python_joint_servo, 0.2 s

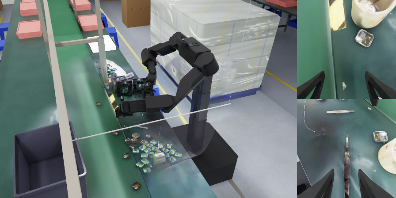R joints -38 46 86 -120 -47 -24 35, 318 -73 79, 42 55 -72, 80 -60 0, 41. L joints 59 -11 -56 40 25 -70 -33, 531 29 66, -4 -50 -86, -100 10 -1, 70. Camera 869 1485 1225, -28 -78 -56, -94 34 0
right.servo_j([-0.670, 0.805, 1.506, -2.087, -0.813, -0.412, 0.603])
right.gripper.move(0.041)
left.servo_j([1.023, -0.185, -0.983, 0.705, 0.436, -1.228, -0.576])
left.gripper.move(0.070)

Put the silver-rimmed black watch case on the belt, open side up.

right.gripper.move(0.042)
left.servo_j([1.109, -0.103, -1.128, 0.612, 0.128, -1.352, -0.172])
left.gripper.move(0.071)
